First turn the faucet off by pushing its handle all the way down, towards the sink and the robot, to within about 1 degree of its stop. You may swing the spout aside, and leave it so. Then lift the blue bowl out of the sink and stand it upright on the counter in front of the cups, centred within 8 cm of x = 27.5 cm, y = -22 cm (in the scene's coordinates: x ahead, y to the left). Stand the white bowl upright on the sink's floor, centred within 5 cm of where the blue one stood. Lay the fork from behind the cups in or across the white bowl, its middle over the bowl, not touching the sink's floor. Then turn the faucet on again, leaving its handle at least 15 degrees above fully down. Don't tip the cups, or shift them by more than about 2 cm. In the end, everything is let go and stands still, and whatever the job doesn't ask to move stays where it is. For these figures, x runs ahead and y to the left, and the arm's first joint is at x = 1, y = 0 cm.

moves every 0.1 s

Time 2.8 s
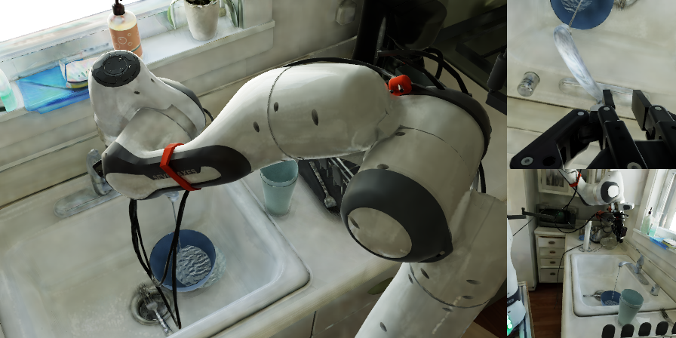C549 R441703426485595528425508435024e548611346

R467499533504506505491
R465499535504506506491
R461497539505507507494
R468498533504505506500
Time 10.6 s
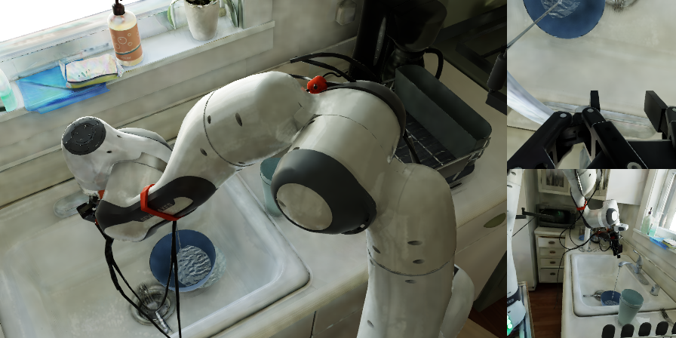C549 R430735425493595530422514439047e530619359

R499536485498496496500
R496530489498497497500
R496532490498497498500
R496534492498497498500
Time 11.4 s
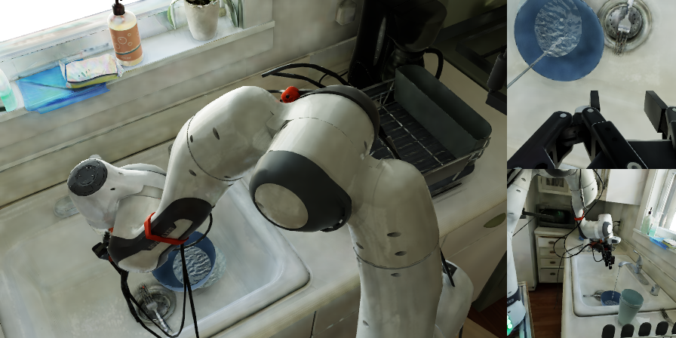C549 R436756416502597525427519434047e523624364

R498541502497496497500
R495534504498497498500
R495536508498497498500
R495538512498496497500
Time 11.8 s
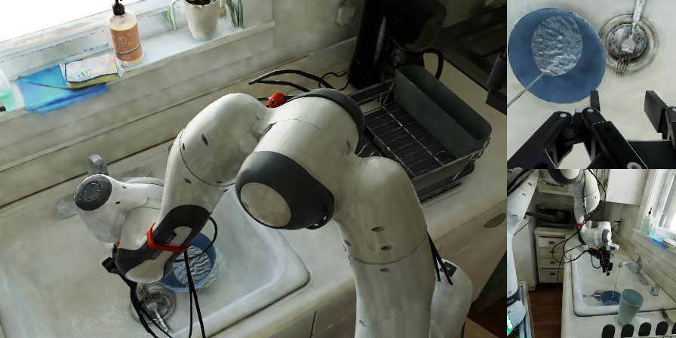C549 R440766414506597522429520432047e520628366

R495542515498496496500
R492534515498496498500
R491535516498495498500
R490533517498495498500
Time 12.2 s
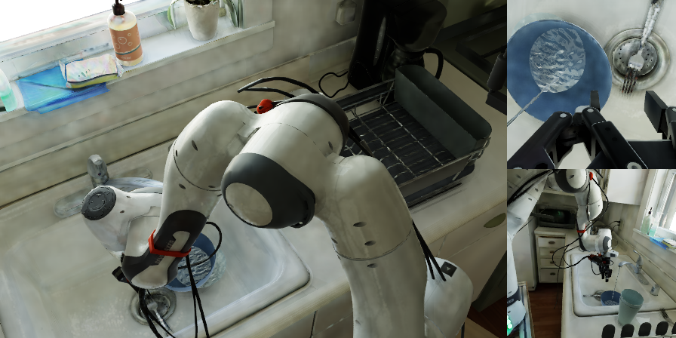C549 R444778415512597520431522431047e515634371

R490531517499495498500
R489528517499495499500
R488524516499495499500
R486517514499496500500
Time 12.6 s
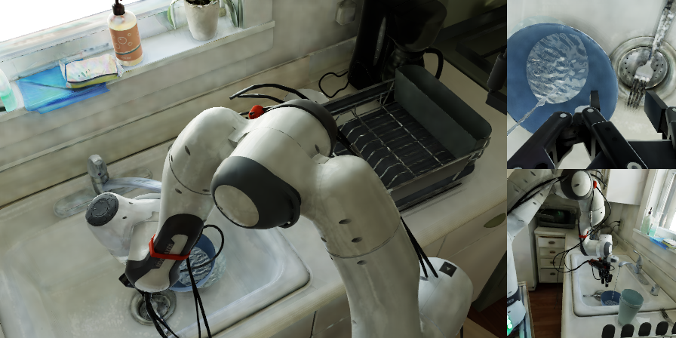C549 R446786417515597518434524429047e512638374

R486513514499496501500
R486511513500497501500
R487511513500497501500
R487511513500497501500
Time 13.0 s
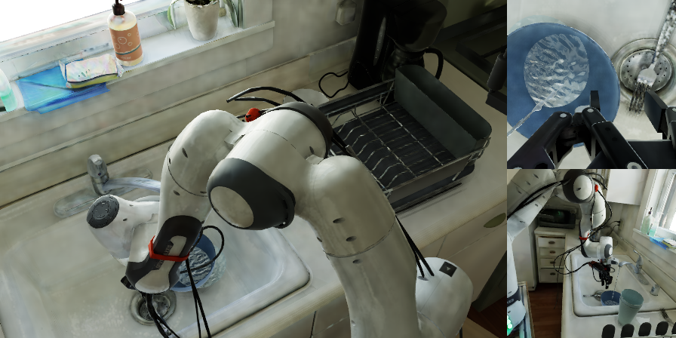C549 R446789418516597518434524428047e510641375

R487512513499496501500
R487512513499496501500
R487510512499497501500
R486507512500497501500
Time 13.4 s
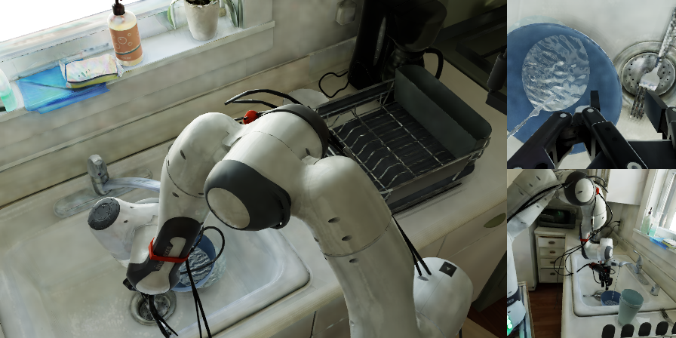C549 R447792418517597517435524428047e509642376

R486504511500497502500
R486503511500497502500
R486502511500498502500
R486502511
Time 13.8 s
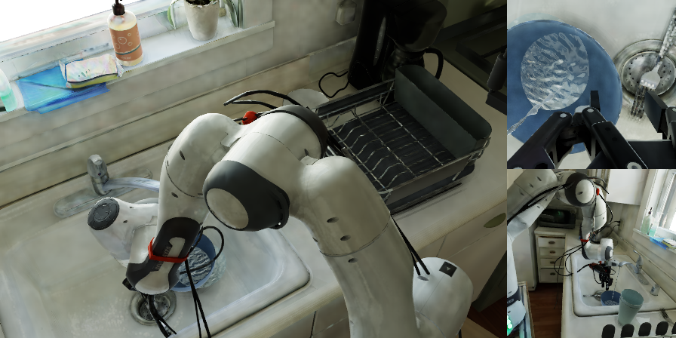C549 R446792419517597518436524427047e509643376

R488502509
R492503506
R496502503
R498501501
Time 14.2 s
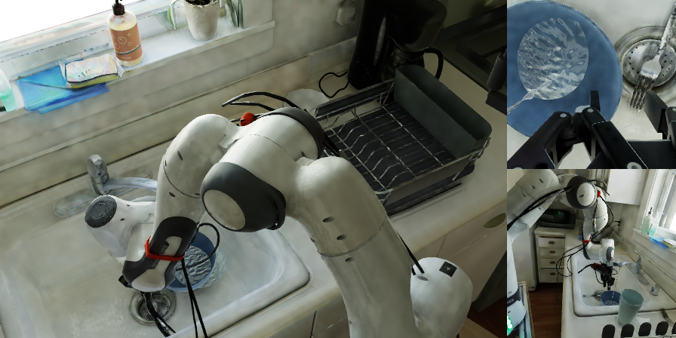C549 R443793421515597518437524426047e508645377

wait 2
R501499498
R501499497
R501499497
R501499497
R501499497
R501499497
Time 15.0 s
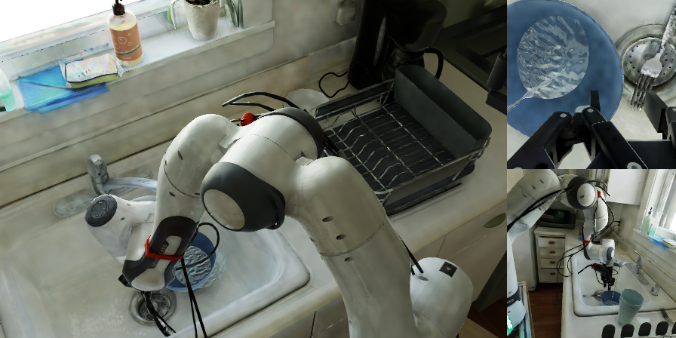C549 R443793422515597518437523426047e508645377

R501499497
R502499498
R502499499
R502499499
R502499499
R501498499
R501498499
R501498500
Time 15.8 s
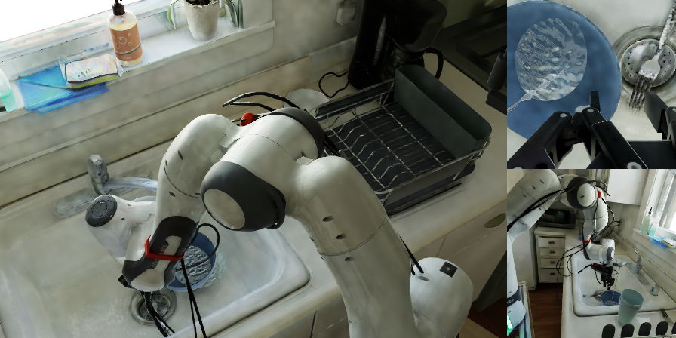C549 R443793421515597517436523426047e508645377

R501498500
R501498500
R501507501
R502516502
R503522503
R502527505
R502528507
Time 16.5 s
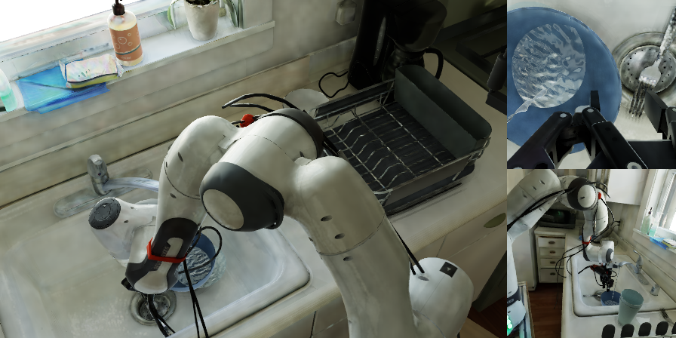C549 R444795420515597516436522426047e508646378

R500527509
R499526510
R497524511
R495521511
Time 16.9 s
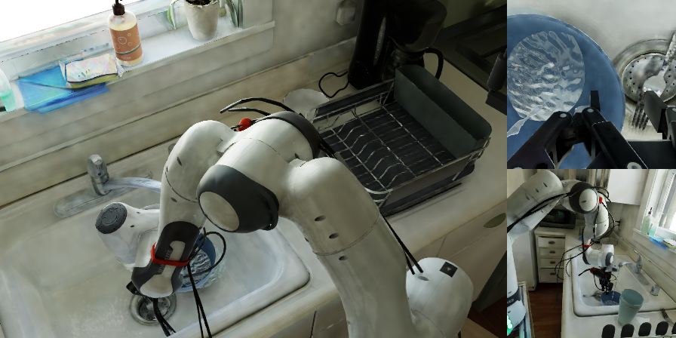C549 R446801420515598515436521426047e506649379

R494517511503499500500
R494514511503499500460
R494512511503499499460
R494511511503499499460
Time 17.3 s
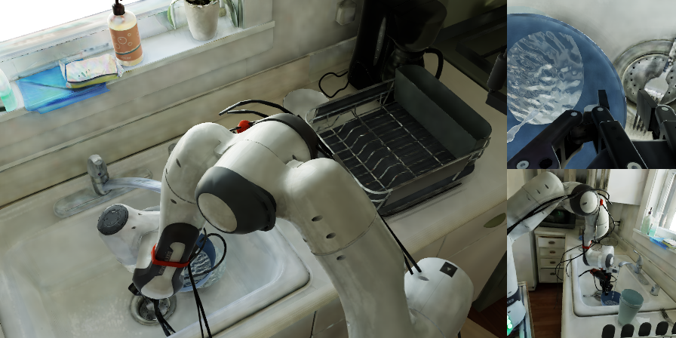C549 R446803420515598515436521426028e506651380

R494510510503499499467
R495509510503499499476
R495509509503499499487
R495508509503499499494
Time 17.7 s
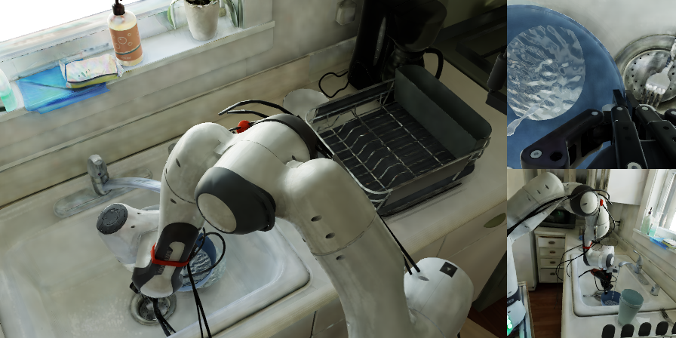C549 R445803422515598516436521426005e505651380

R497508506503499499495
R498500501502499499495
R498491500
R497478498
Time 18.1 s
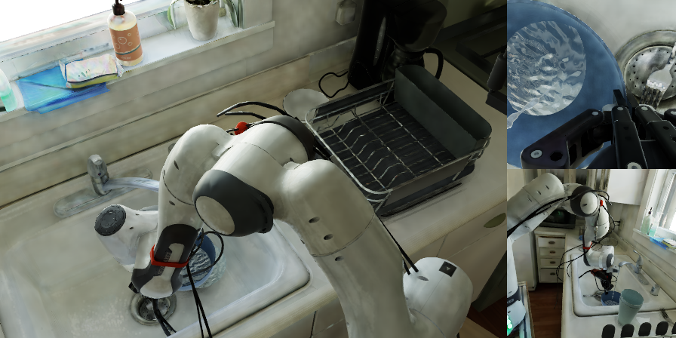C549 R445803422515597517437522426005e505651380

R496467497
R496462495
R498460493
R502468492
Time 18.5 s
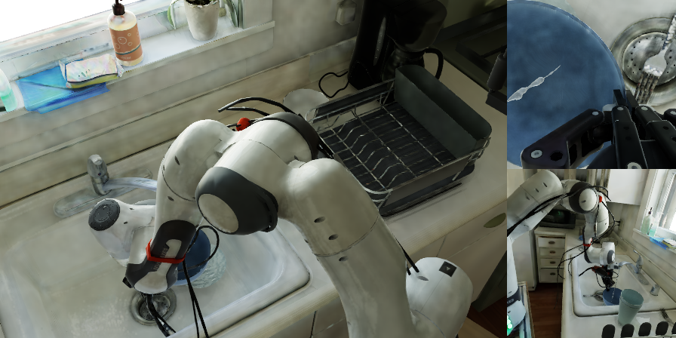C549 R442797423513597519437523426005e506649378

R506476492
R509484491
R510488491498501498495
R509489491498501498495
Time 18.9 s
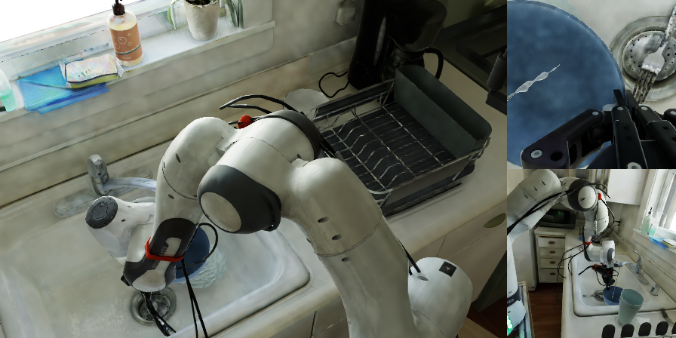C549 R442795423514597519437523426005e507647378

R508488492
R506488494
R505490495
R503493498
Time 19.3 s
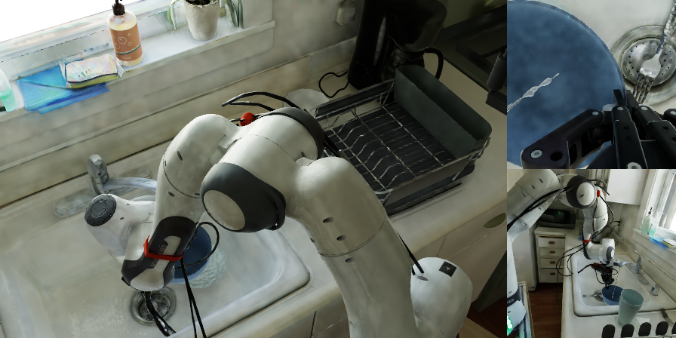C549 R443792421515597518437523426005e508645377

R502498499
hold
R500503501
R499503502
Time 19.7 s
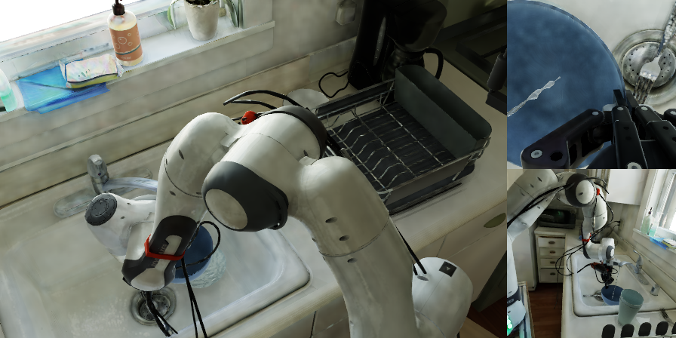C549 R444791421516597518437524426005e509643376

R498503502
R497503501
R497503501
R497503501
R497503501
R497503501
R497503501
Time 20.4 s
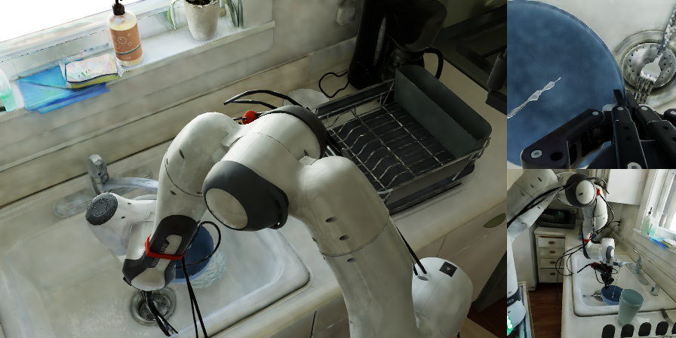C549 R444791421516597517437523426005e509644376

R497502502
R497501502
R497501502
R498500501
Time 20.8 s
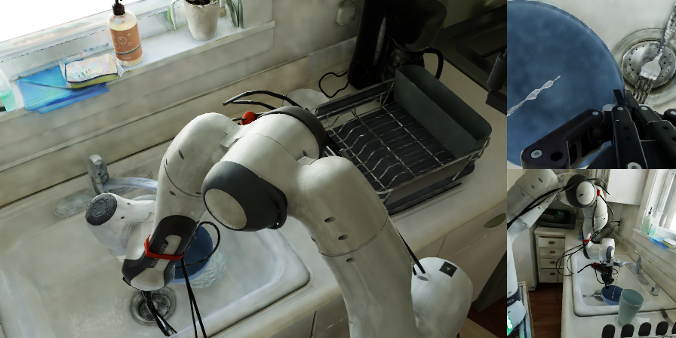C549 R444792421516597517437523426005e508644377

hold
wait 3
R504490492500501500496
R509480484500502500496
R519463474500504501496
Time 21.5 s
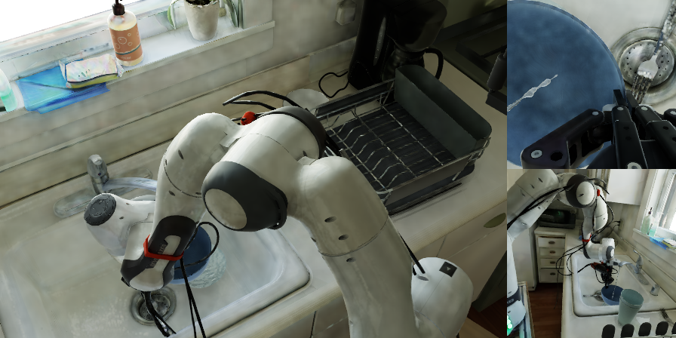C549 R443791420515597517437523426005e509643376

R531447466500506501496
R544435465500509500496
R541445473501508500496
R549443476501509499496
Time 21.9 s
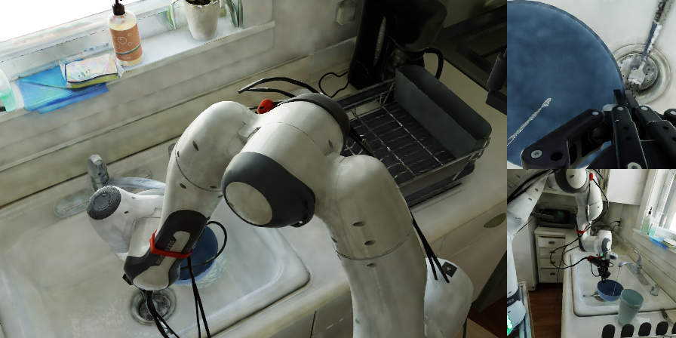C549 R448778413514598516433521429005e517632370

R556443478500510499496
R562438477500512499496
R552451482500509499496
R555449482500509499496
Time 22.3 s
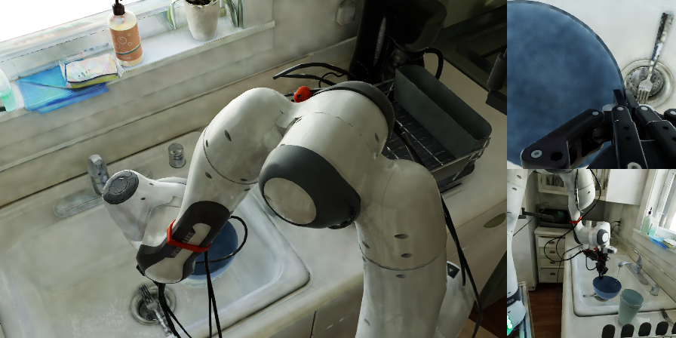C549 R459764410514598515427520435005e529621362

R559448481500509499496
R569448481499511499496
R557459485500508499496
R561459485500508500496
